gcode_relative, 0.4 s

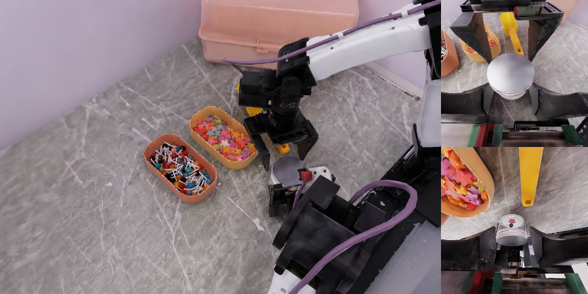R 230 -74 53, -2 0 -100, -40 -91 1, 85. L 183 -48 22, 84 -51 -18, -52 -86 0, 82. Camera -4 345 742, 42 -40 -81, -68 -73 0

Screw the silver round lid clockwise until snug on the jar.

T1 G91 G1 X-1.7 Y26.4 Z-0.8 A0.1 B-0.8 C27.6 S85.4
T2 G91 G1 X0.0 Y0.0 Z0.0 A0.0 B0.0 C0.0 S73.5
